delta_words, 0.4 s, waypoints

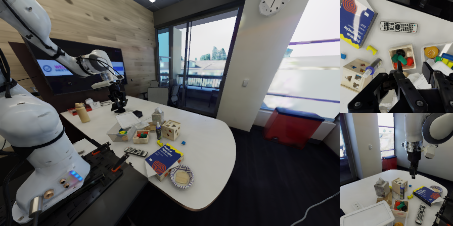R -365 253 657, 20 98 -8, -95 21 22, 41. Camera 660, 0 44 90, 100 1 0

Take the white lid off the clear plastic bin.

R left 18 down 86 away 161 tipnear 2 ccw 24 tipleft 11 close 1
